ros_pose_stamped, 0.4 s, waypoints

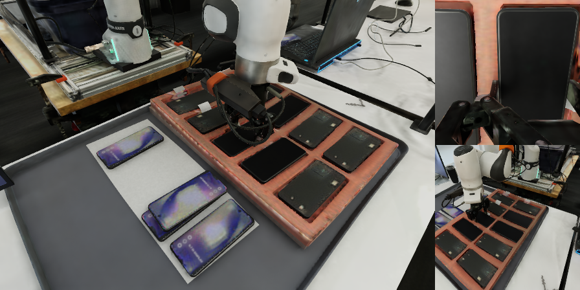R 595 -74 40, 0 -5 -100, -99 12 -1, 75. Camera 858 -480 466, -47 54 -69, 74 67 2
pose: {position: {x: 0.5947, y: -0.0738, z: 0.0402}, orientation: {x: 0.665, y: -0.747, z: 0.020, w: 0.018}}
gripper: {position: 0.0752}

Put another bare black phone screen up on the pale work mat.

pose: {position: {x: 0.5919, y: -0.0737, z: 0.0362}, orientation: {x: 0.666, y: -0.746, z: 0.017, w: 0.020}}
gripper: {position: 0.0448}
